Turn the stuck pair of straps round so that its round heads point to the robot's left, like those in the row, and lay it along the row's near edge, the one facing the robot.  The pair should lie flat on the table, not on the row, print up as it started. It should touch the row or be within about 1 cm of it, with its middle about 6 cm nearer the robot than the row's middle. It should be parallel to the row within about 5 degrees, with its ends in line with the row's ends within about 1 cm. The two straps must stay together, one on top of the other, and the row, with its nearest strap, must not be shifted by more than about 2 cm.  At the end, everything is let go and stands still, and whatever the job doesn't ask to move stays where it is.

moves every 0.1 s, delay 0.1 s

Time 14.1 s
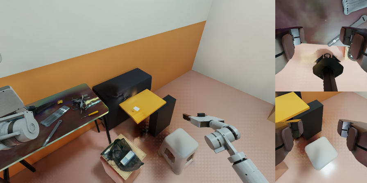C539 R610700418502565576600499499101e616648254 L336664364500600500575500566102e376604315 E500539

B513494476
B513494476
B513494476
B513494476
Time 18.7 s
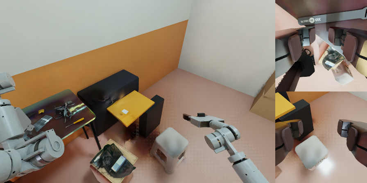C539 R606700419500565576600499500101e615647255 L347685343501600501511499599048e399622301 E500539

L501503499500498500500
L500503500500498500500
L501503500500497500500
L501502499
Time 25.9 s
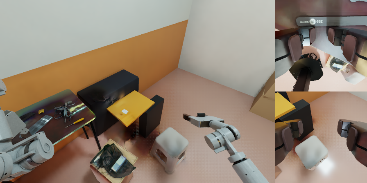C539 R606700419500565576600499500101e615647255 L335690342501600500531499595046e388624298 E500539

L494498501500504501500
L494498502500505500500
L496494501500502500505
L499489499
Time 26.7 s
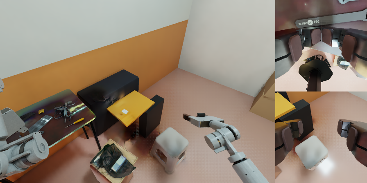C539 R606700419500565576600499500101e615647255 L334687345501600500553500585015e382623299 E500539

L500497509500511500500
L501498509500511500500
L502499512500514500500
L502499511500511500500
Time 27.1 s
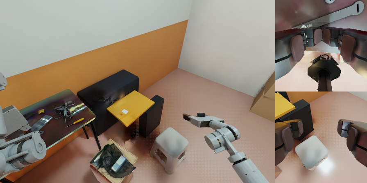C539 R606700419500565576600499500101e615647255 L335686349501600500569500573015e379621300 E500539

L502498511500510500500
L502498513500513501500
L502499512500512501500
L503499512500511500500
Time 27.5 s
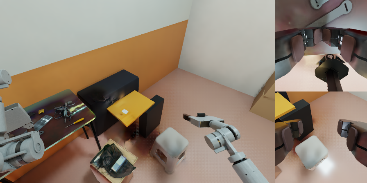C539 R606700419500565576600499500101e615647255 L335686354500600500579500562015e377620301 E500539

L503499513500512500500
L502499514500512500500
L503500514500512500500
L503499513500512500500
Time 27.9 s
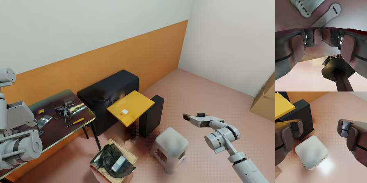C539 R606700419500565576600499500101e615647255 L337686359501600500588500547015e375617302 E500539

L503499513500512500500
L501499509500507500500
L501500509500507500500
L502500512500510500500
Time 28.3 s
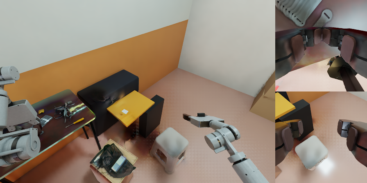C539 R606700419500565576600499500101e615647255 L338686364501600500594499534015e374615303 E500539

L502500513500512500500
L501500508500507500500
L502500508500507500500
L503500512500511500500
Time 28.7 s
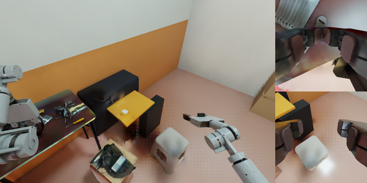C539 R605700419500565576600499500101e615647255 L339686369501600500598499519015e372612305 E500539

L503500514500512501500
L502500513500511501500
L502501511500511500500
L502501510500510500500
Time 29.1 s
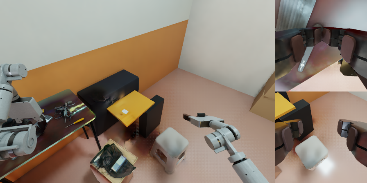C539 R606700419500565576600499500101e615647255 L340686374500600500600500504015e370610307 E500539

L501500508500508500500
L501500507500507500500
L501501507500508500500
L502501507500508500500
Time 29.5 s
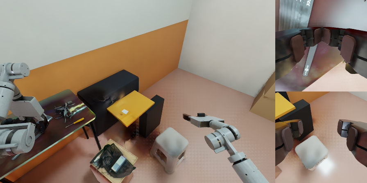C539 R606700419500565576600499500101e615647255 L341687378500600500599500490015e369607308 E500539

L501501506500507500500
L501501506500506500500
L501500503500503500500
L501500503500504500500
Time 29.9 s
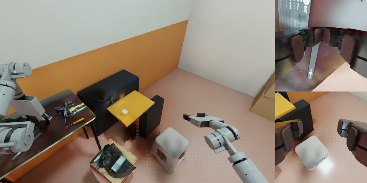C539 R606700419500565576600499500101e615647255 L341687380500600500598500482015e368605309 E500539

L500501504500505500500
L500500504500505500500
L501500504500505500500
L501501504500505500500
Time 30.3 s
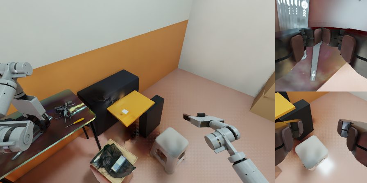C539 R606700419500565576600499500101e615647255 L342688382501600500597499475015e368604310 E500539

L500501503500504500500
L500500502500504500500
L501500502500504500500
L500500502
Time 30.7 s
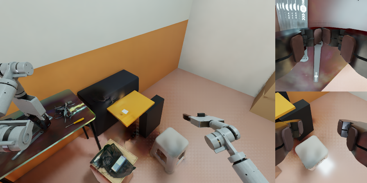C539 R606700419500565576600499500101e615647255 L342688383501600500595499469015e367603310 E500539

L500501502500502500500
L500501502500504500500
L500501501500505501500
L500501502500504501500
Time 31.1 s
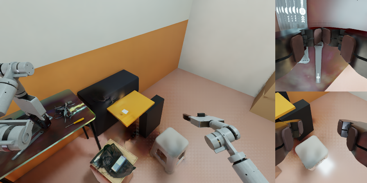C539 R606700419500565576600499500101e615647255 L342688383500600500594499465015e367603310 E500539

L501502502500504500500
L500502501500505500500
L500502501500505500500
L500501502499504500500
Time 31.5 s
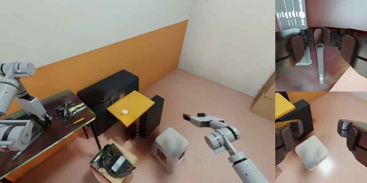C539 R606700419500565576600499500101e615647255 L342689384500600500591500459015e367602310 E500539

hold
hold
hold
hold
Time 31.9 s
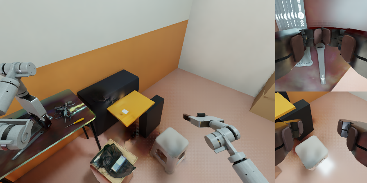C539 R606700419500565576600499500101e615647255 L342689384500600499590500457015e366601311 E500539

hold
L497505498
L493509496500498500500
L493507497
L495504495
L497501493
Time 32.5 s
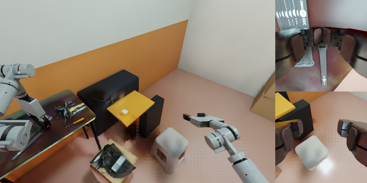C539 R606700419500565576600499500101e615647255 L340692384500600500591500458015e365603310 E500539

L496500490
L495500489500501500500
L495500488
L495500487500502500500
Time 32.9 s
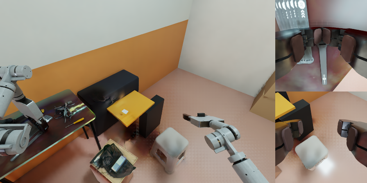C539 R606700419500565576600499500101e615647255 L338691379500600500590500457015e364606307 E500539

L495501487
L495501487500502500500
L495501486500503500500
L495501486500503500500
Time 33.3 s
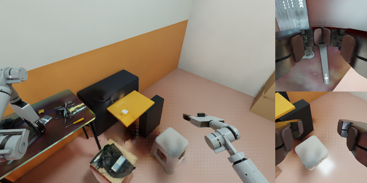C539 R606700419500565576600499500101e615647255 L336691375500600500589500454015e363610304 E500539

L495500486500503500500
L497500492
L496501492
L495500489500502500500
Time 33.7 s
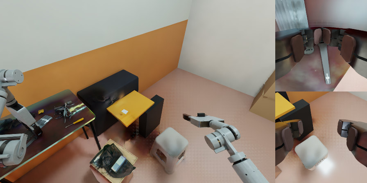C539 R606700419500565576600499500101e615647255 L335691371500600500587500451015e362613300 E500539

L494500487500503500500
L493501486500503500500
L496501491
L496500492500502500500
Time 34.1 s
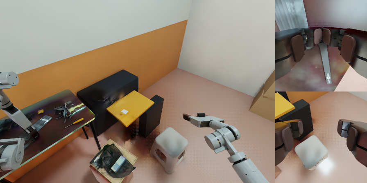C539 R606700419500565576600499500101e615647255 L333691366500600501586500448015e360616297 E500539

L494500489500504500500
L492500487500504500500
L492500487499504500500
L495501491
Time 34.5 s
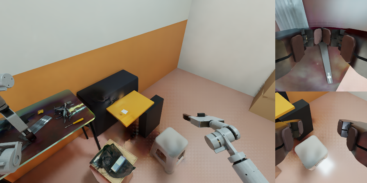C539 R606700419500565576600499500101e615647255 L330691361500600501582500443015e358618294 E500539

L494501492500502500500
L492500490500504500500
L490500488500505500500
L490500488500505500500
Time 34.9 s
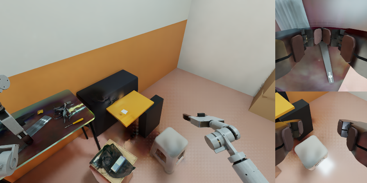C539 R606700419501565576600499500101e615647255 L327691358500600501579500439015e356619291 E500539

L493500493
L492501494500503500500
L489501493500505500500
L486500493499506500500
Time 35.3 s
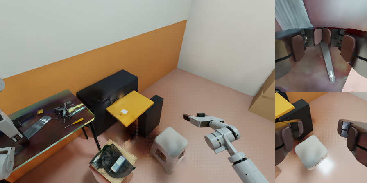C539 R606700419500565576600499500101e615647255 L324691355501600501575500434015e353619289 E500539

L490500495499504500500
L491501495500506500500
L489501495500509500500
L489501496500510501500
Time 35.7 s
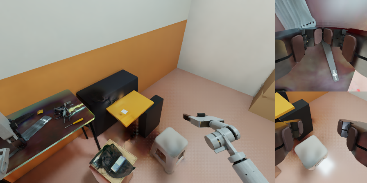C539 R606700419500565576600499500101e615647255 L321691354501600501569500428015e350618287 E500539

L491501496500509501500
L496495498500505500500
L499488500
L501486502
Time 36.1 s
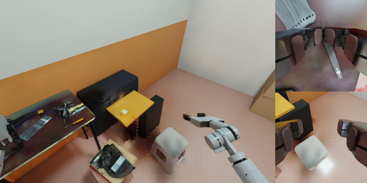C539 R605700419500565576600499500101e615647255 L317691351500600500562500422015e347617286 E500539

L501490502
L498494496500505500532
L495496490500511500532
L494497490500510500510
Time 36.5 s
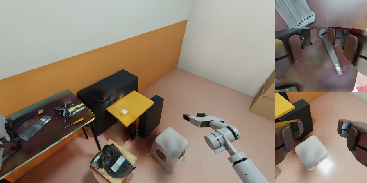C539 R606700419500565576600499500101e615647255 L317687350500600500556500417048e345616286 E500539

L493498490500508500500
L492498489500509500506
L492498487500509501500
L493498489500507501500
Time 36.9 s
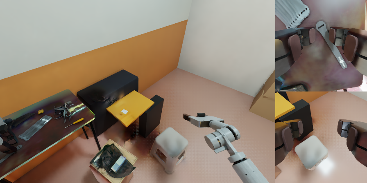C539 R606700419500565576600499500101e615647255 L314686346500600500546500411044e342616282 E500539

L494499489499507500505e489498489
L493499488500507500500e489498488
L491499487500507500500
L492500487500507500500
